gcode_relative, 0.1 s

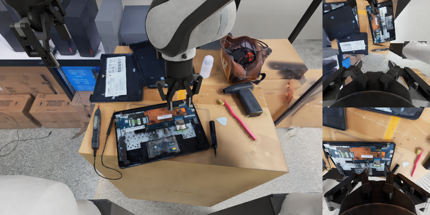R 322 15 99, -34 -7 -94, 20 -98 0, 49. L 330 297 304, 0 -1 -100, -100 1 0, 85. Camera -4 84 559, 56 -2 -83, -3 -100 0

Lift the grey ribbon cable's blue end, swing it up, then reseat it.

M2
